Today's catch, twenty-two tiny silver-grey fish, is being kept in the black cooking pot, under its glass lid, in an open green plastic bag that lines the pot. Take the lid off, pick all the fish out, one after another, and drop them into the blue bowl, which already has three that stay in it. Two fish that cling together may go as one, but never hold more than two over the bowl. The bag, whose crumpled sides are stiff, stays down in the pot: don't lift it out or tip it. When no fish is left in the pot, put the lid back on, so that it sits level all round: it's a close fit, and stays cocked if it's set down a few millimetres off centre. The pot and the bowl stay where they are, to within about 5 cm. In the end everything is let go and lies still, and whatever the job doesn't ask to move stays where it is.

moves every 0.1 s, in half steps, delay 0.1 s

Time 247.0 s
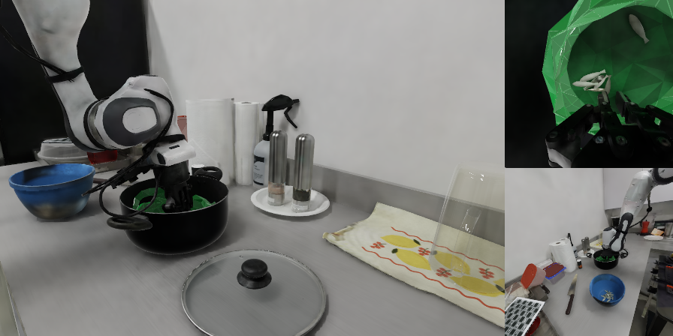C517 R461590414520598498514499599018e390441369

R472500487
R476502486
R483504488
R489510489
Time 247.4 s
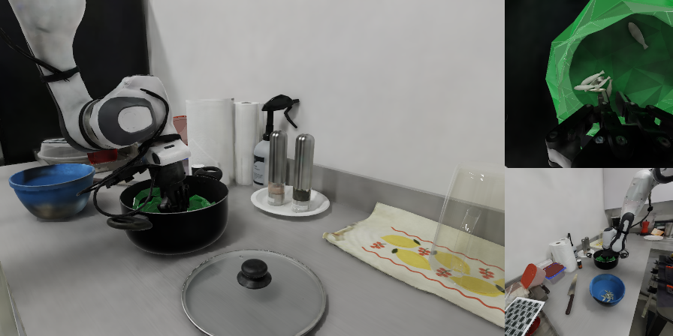C517 R458590413520598497516500599018e389440369

R493516493
R497514494
R497514494
R497514494
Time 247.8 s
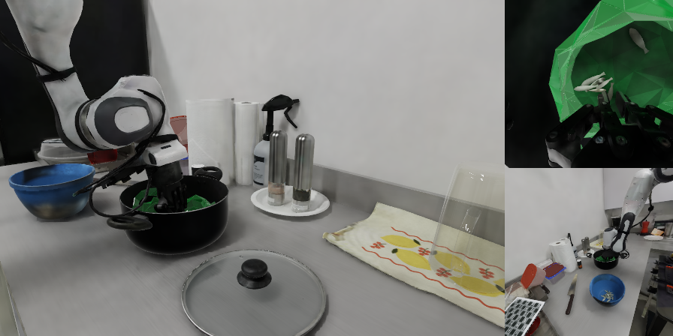C517 R458590413521598497516499599018e388440369

R499514494
R499514494498500502482
R499514494498500502482
R500514496498500502486
R498514504500498502493
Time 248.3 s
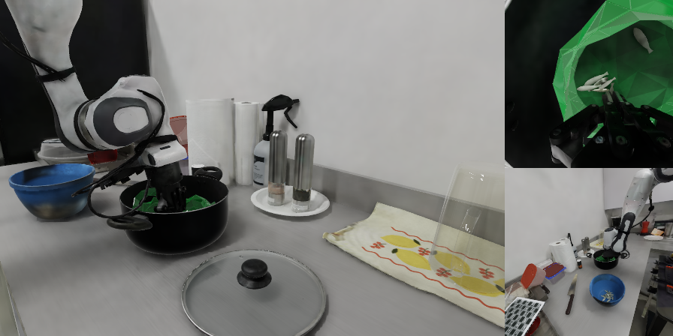C517 R457590412521598497516500599006e388440369

R496488504500498502494
R494466505
R503432506501498508500
R513398509502500516500
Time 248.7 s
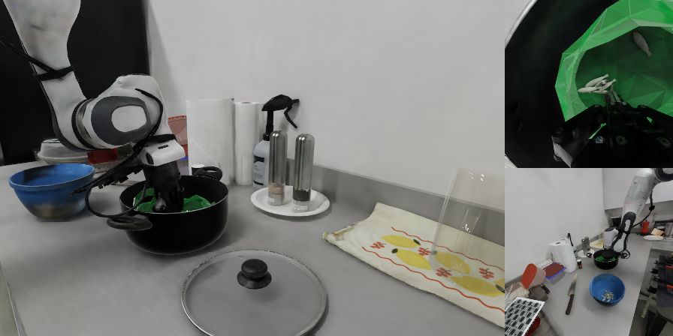C517 R456589412520598497516500599000e388437367

R529366509503500524500
R541344510505496530500
R551344506507496529500
R553354506507494527500
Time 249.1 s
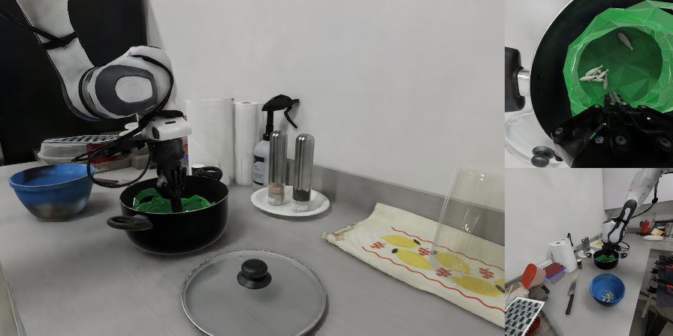C517 R458572413508600497519501598000e388430359

R541400508506494519500
R529440509503494512500
R519474510503494506500
R517488510502494504500
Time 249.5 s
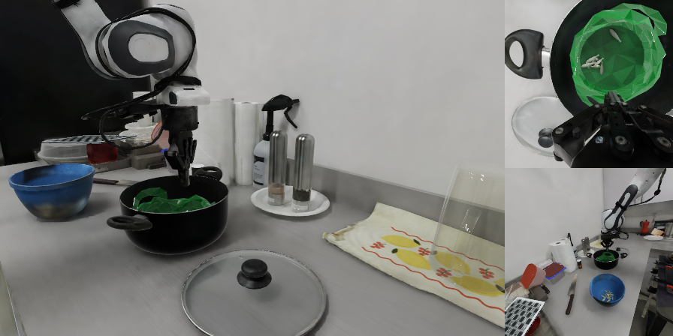C517 R460561413501600499518501598000e388425352

R519490508502494504500
R523490506502494502500
R525490503
R521492506
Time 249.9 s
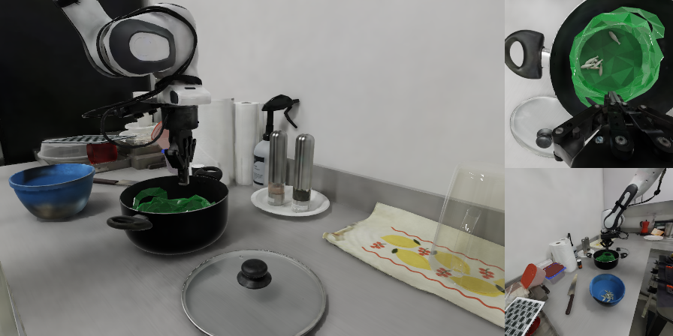C517 R461560413500600500516500599000e389425351

R511498505
R503502506
R498504504
R498504502
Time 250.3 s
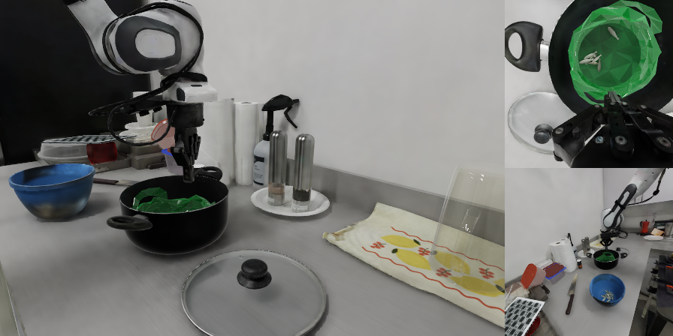C517 R463559414500600500516500599000e390425351

hold
hold
hold
hold
R491512495500490496526
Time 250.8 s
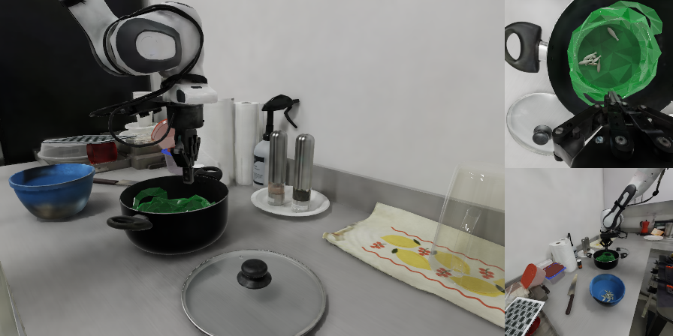C517 R463560414500600500515500599000e390426351

R481528492499480492526
R475540491499472490522
R471546489498470486512
R473542489500472486500
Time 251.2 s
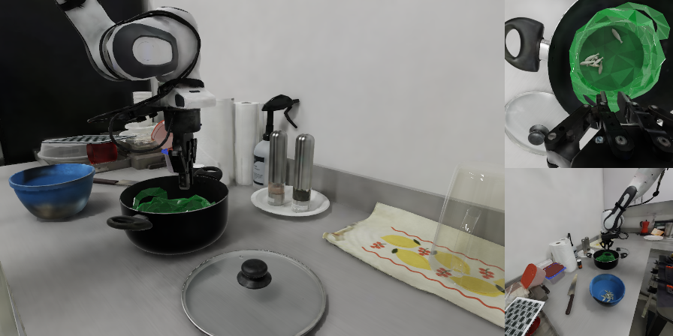C517 R461564413502600500506500600026e390426352

R479530490501480488500
R483522490501482490500
R487516491501484490500
R487514491501484490500
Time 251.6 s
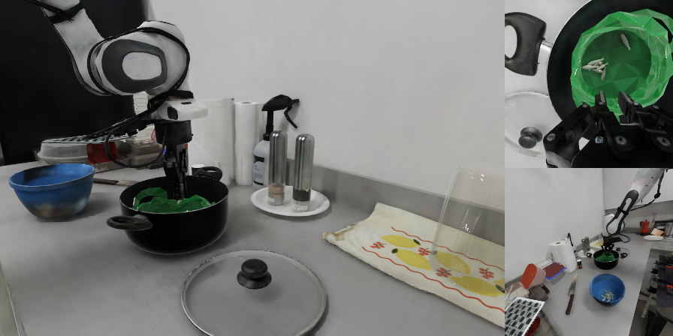C517 R458568413505600500498500600026e390427353

R487516491501484490500
R485516492501484492500
R487516491501484492500
R491512493499488492500
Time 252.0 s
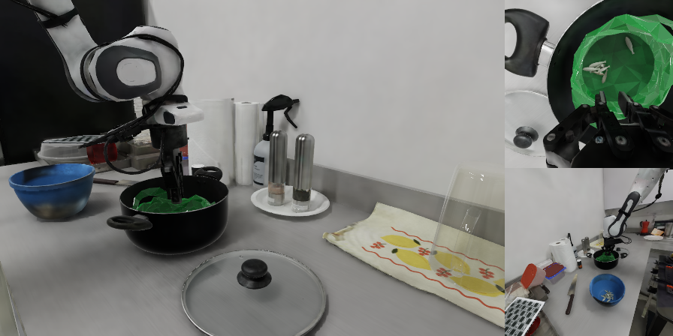C517 R456571412507600501492500600026e390427353

R493508495499490494500
R496502496501494494500
R498500496501494494500
R498500496501496494500
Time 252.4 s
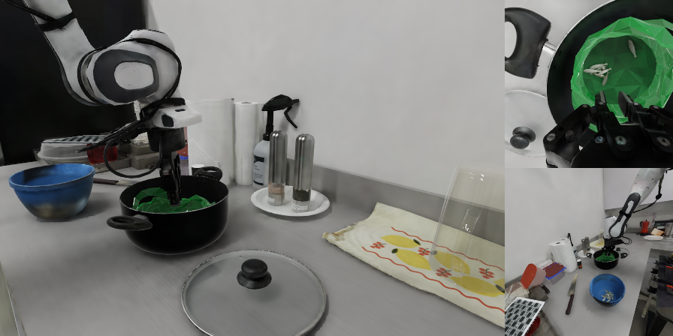C517 R456571412507600501490500599026e390427354

R497500494501496494500
R497500494
R497498494
R500496496
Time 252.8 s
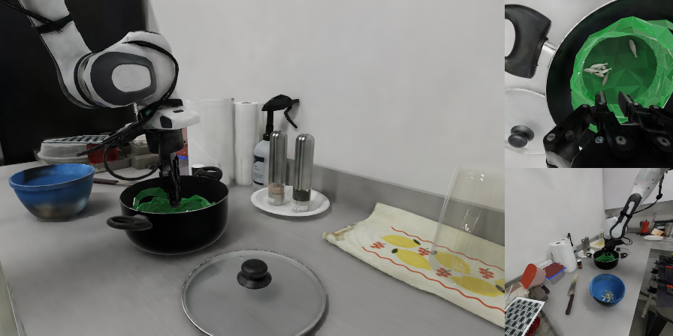C517 R456572412509600501488500599026e390427354

R500494498
R500492498
R500492500
R498494500
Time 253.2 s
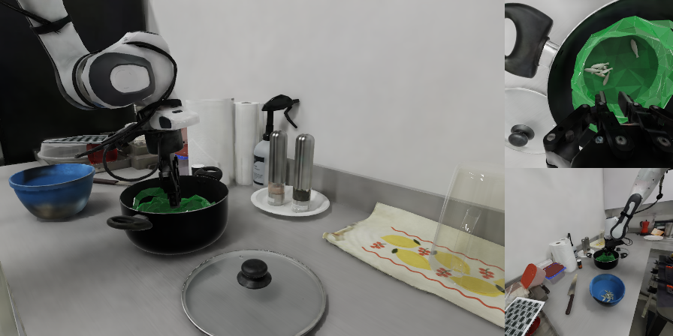C517 R456572411510599502487500599026e389427354

R498496498
hold
hold
hold
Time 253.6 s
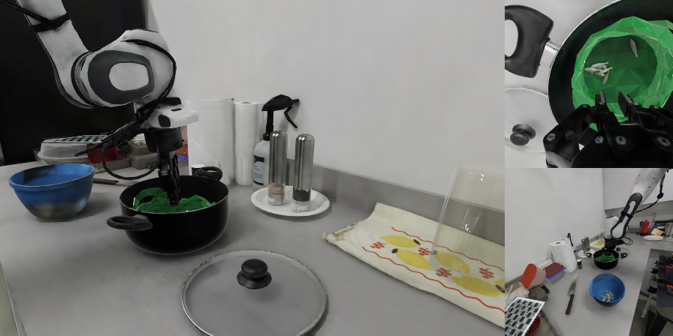C517 R456571411510599502488500599026e389427354

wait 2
R502524502
R504548502498498502500
R508572503
R513592507
R519602512502496500500
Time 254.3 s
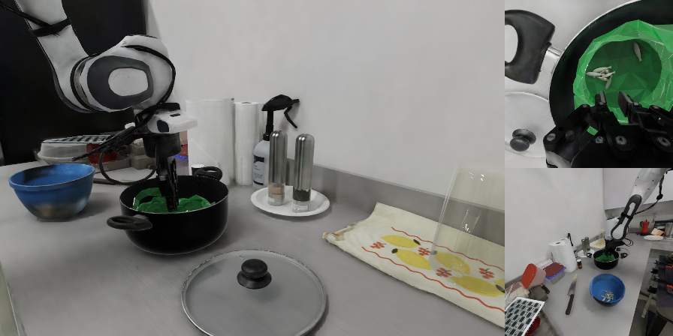C517 R454576410509600500488501599026e391429356

R526604515
R526580515
R526554515
R524532516
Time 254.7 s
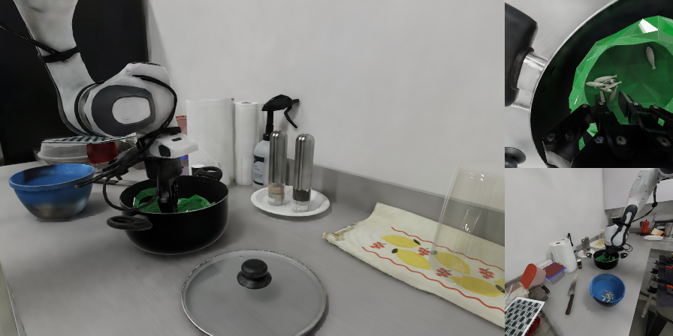C517 R455587410509600500487501599026e394435360

R522518514
R517512512
R515514510
R513518507
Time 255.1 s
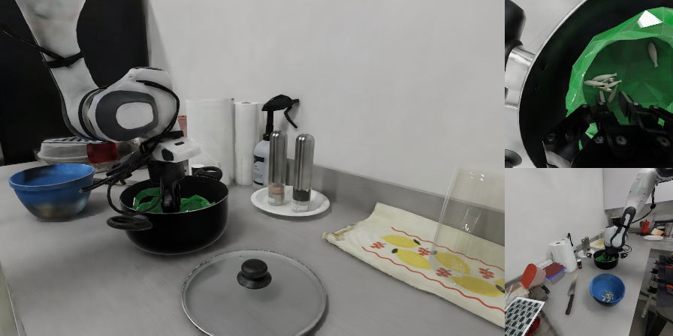C517 R456588411510600501487501599026e396437361

R509520507
R503520506
R499518506
R497514506
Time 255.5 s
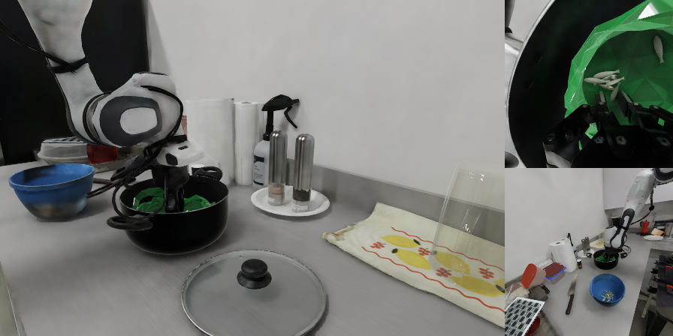C517 R458591411510599501487501599026e397439361

R497512506
R497510506
R496508504
R494508505500498500474
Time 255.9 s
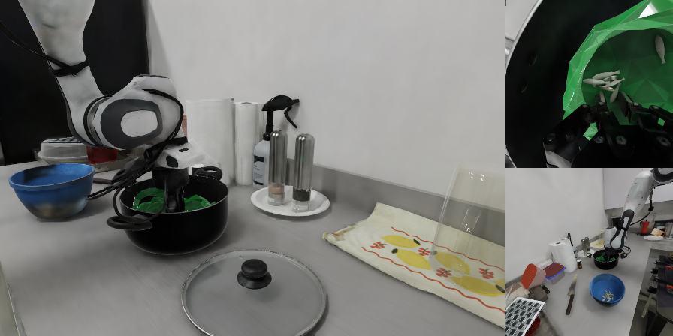C517 R458591411510599501487500599026e397440362

R494508505500498500474
R494508503500498500478
R494510501500498502488
R492484501500498502493
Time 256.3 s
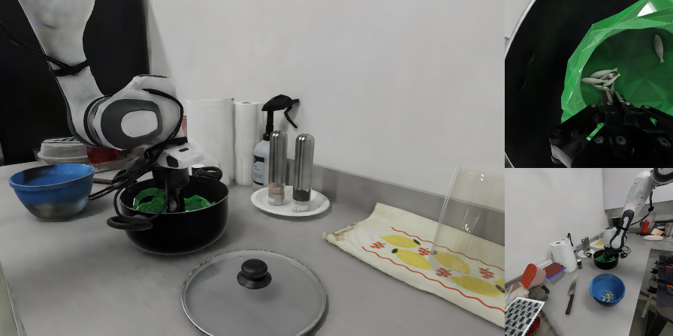C517 R458591412510599501487500599007e397440362

R492458501498498502493
R495424511498498504493
R500390520497500508493
R507358529498500514493
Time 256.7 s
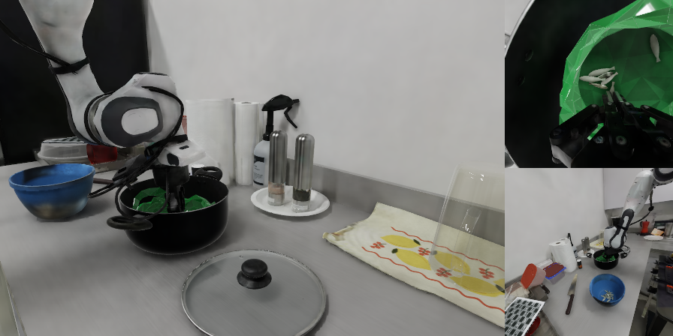C517 R458587413510599501486500599007e396437360

R512340535498500516493
R512344533498502518493
R509356529498502518493
R498402518500502514493
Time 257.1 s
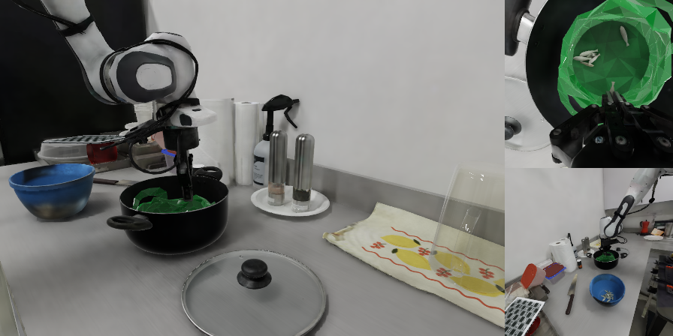C517 R462569419505600500485501599007e393431356

R491442509499500510493
R486474500501500508493
R483488496501500508493
R483488496501502508493
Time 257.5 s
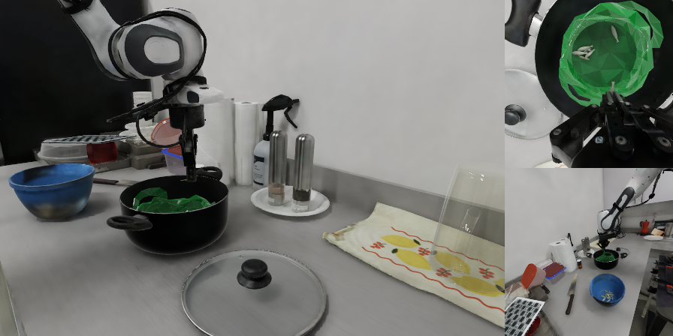C517 R463561421502600500485501599006e392428353

R483488496501502506493
R488488497
R492486499
R494486499
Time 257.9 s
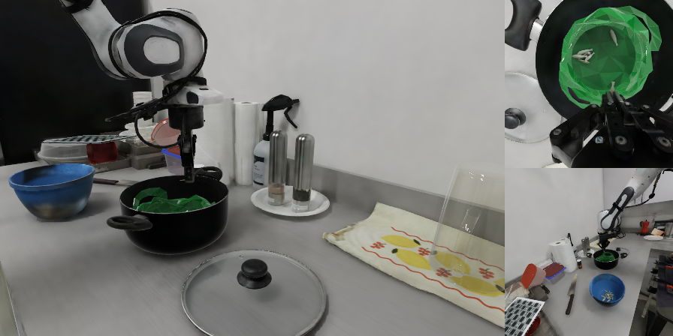C517 R462561421500600500486500599006e392428353

R496490496
R498494496
R498500496
R498504496
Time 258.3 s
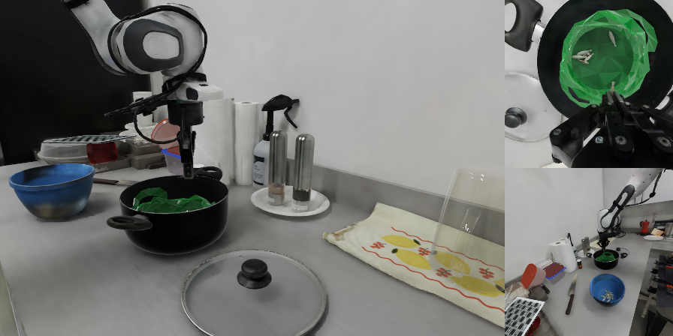C517 R462559421500600500486500599006e391427352

R498504498
hold
hold
hold
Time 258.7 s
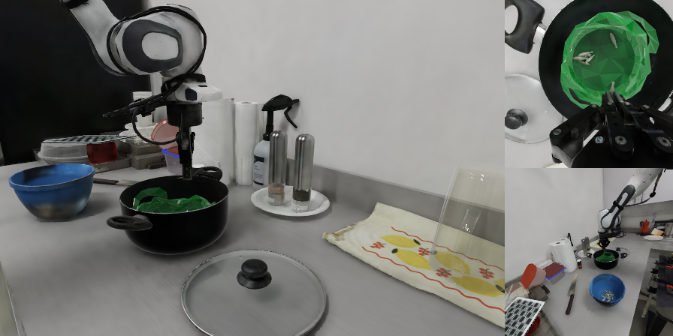C517 R461560420499600500486500599006e391427352

hold
R477500509500498500493
R453500513
R428500518500496500493
R414498521
R408496522500498496493
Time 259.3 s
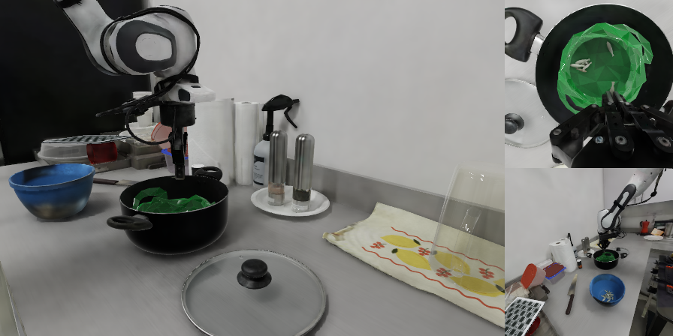C517 R453560422498600500483500598006e389425352

R406496522
R410496520500500496493
R411496518500498496493
R415496515
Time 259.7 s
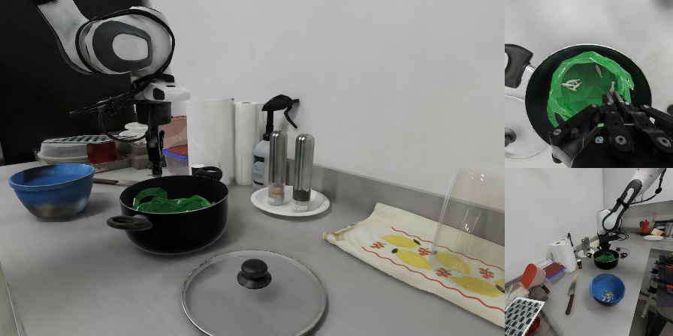C517 R438560426497600500480500598006e384422352

R415496515499500494494
R415496517499500494494
R415496517499498494494
R416496519501498494494
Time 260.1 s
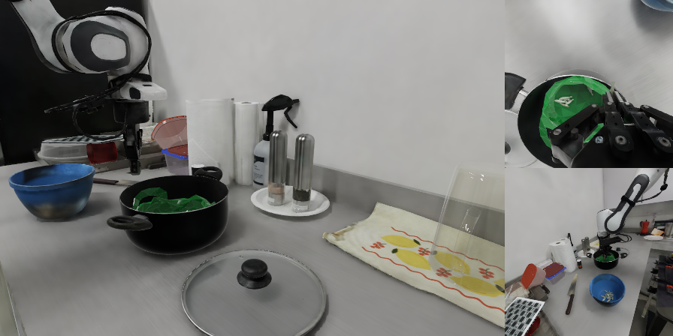C517 R425560429496600499478500598006e379420352

R416496519501498494493
R418496519501500494493
R416496519499500494494
R418496521499500492494
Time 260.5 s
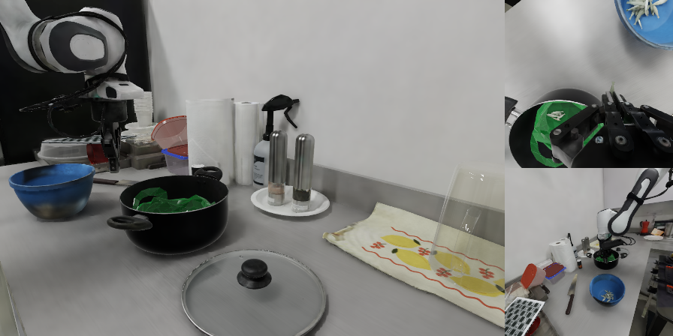C517 R411560432496600499476500597006e374418352

R418496523501498492494
R418496523501498494494
R416496523
R418498523501500494494
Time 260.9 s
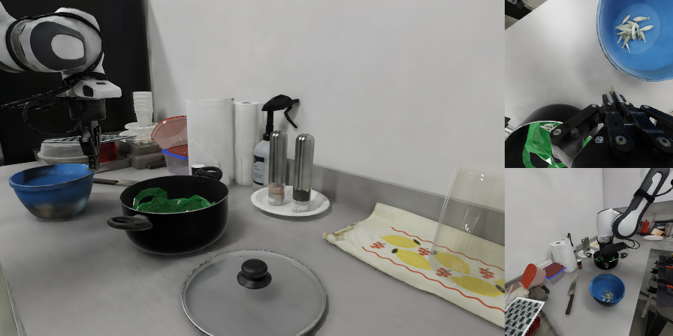C517 R399560435497600499473500596006e370417352

R418498525501500494494
R418508525501498494494
R420516525
R426532524502498496494
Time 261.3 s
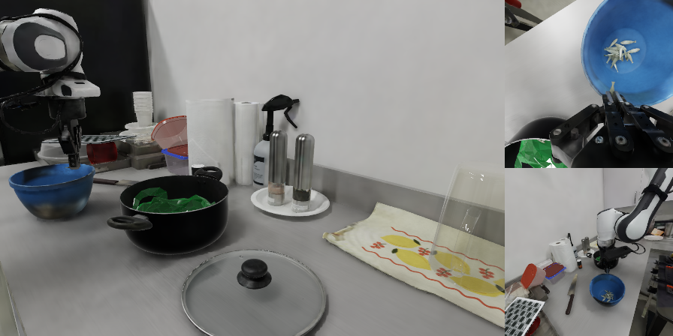C517 R384560438497600499471501596006e366417354

R432548524
R444568524502498496494
R452584525
R464594524
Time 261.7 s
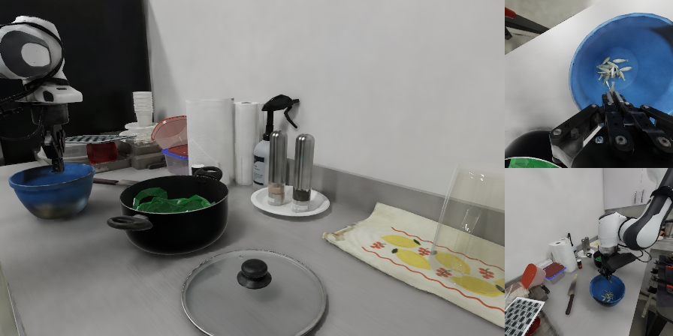C517 R373566439498600499468500595006e365419358

R473598525502500496494
R488572523
R501546526
R517498524502500496514
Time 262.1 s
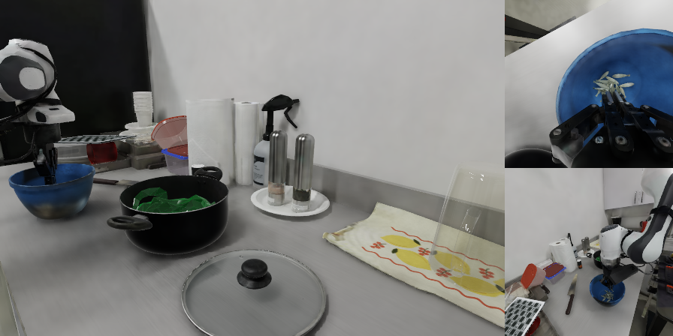C517 R368576439497600499467500594006e365423364

R529462523502500496514
R542436516502498496513
R553420502
R563418491498496498479
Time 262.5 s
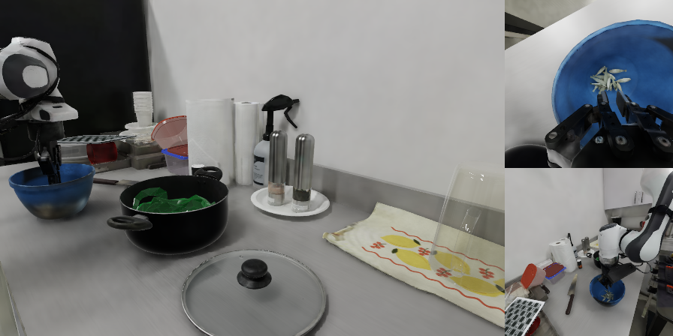C517 R372571441499600500467499594020e365422362

R568422480498494500479
R573440472498494500484
R579456467496494502494
R580474463496496502500
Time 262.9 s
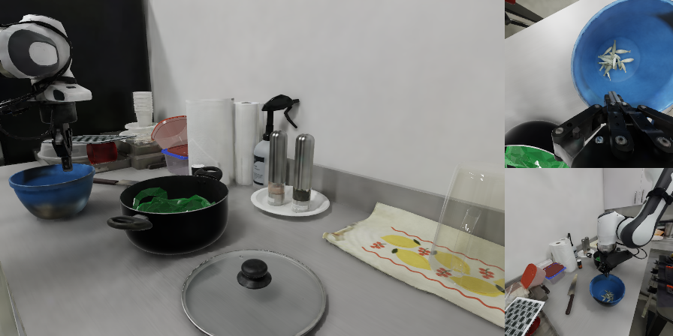C517 R384561439499600500464499593000e367417355

R583486465496496502500
R583494467498494502500
R585498467498494502500
R587498466498494502500
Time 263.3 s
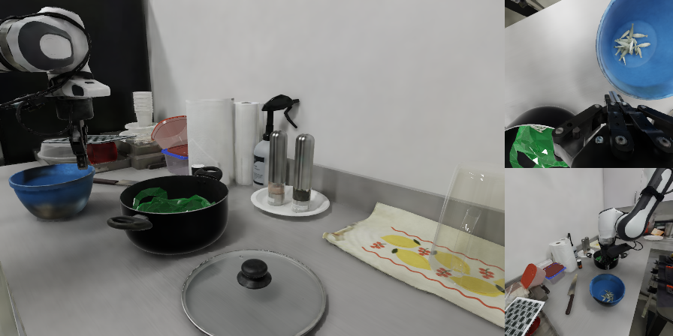C517 R396560433498600500461499592000e370416351

R589498468
R591498468496496502500
R591496472496496502500
R594496474496494502500
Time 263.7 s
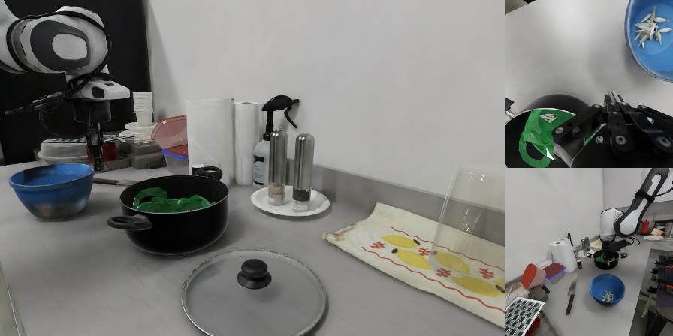C517 R409560427497600499459499591000e374416349

R596496477498494502500
R596500479
R596502479498496502500
R597510481496496502500
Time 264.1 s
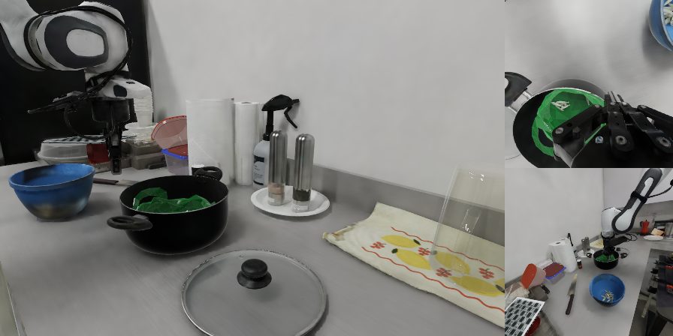C517 R422558422497600500457499590000e377417347

R599516481496494502500
R597530483496494502500
R595540486496494504500
R570536494
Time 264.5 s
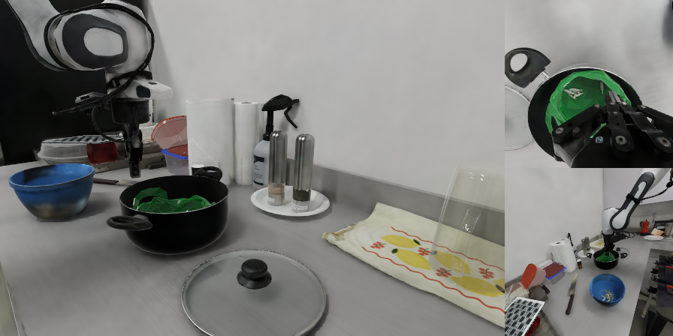C517 R435560417497600499454499589000e382419347

R564542497
R556542500
R554542500496498502500
R547536503
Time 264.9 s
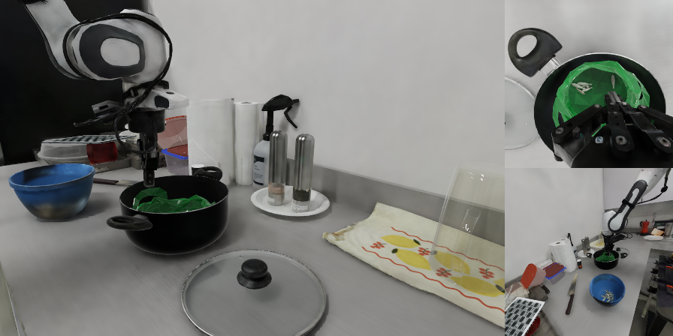C517 R441563415496600498453499588000e386421348

R543534503
R539530504
R536528502498498500500
R536526502
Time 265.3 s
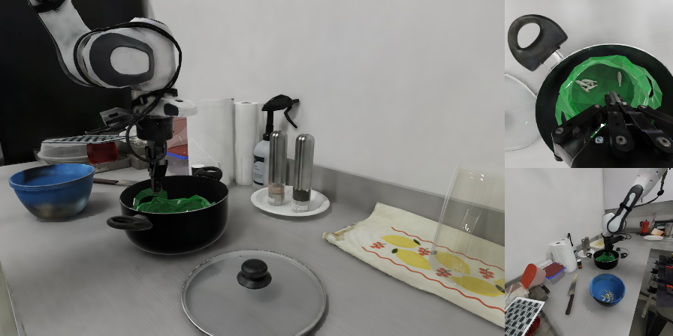C517 R445567414495600498452500588000e390424349

R536526502
R535526504
R535526504
R533524504
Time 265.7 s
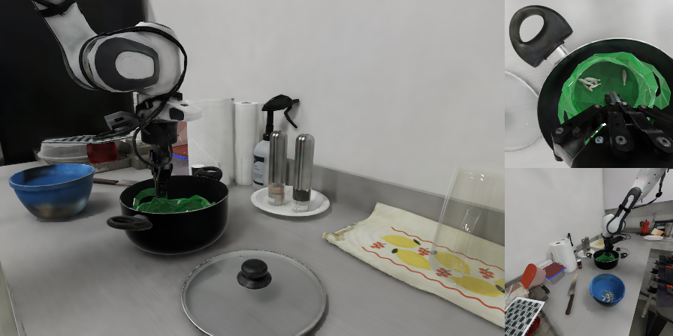C517 R447569413494600497452500588000e391425350

R529520507
R525518507
R521514508
R521514508
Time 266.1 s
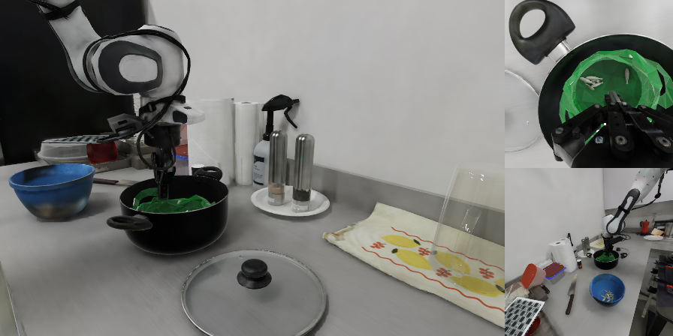C517 R448570413494600497452499588000e392427350

R521514508
R519512506
R513510505
R505506506
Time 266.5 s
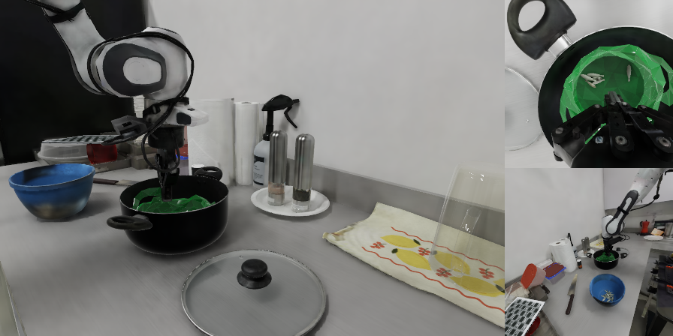C517 R451571413495600497452500588000e393428351

R500502504
R496498502
R496496500
R498496498
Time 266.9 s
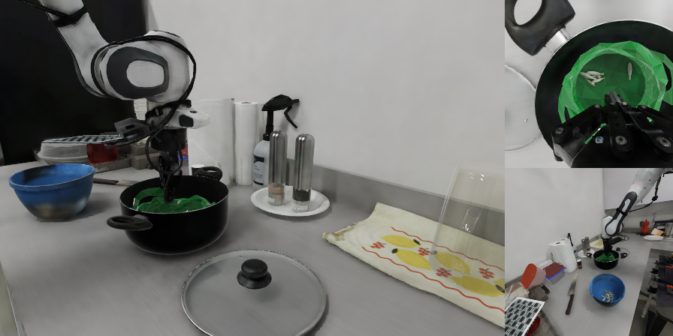C517 R451572414495600497452500588000e394429352

R498496496
R500496496
R498496496
R498496496
R498496498
R498496498
R485518488498500502500
R471538477496500504500
R458562468497500508500
R454580467497500508500
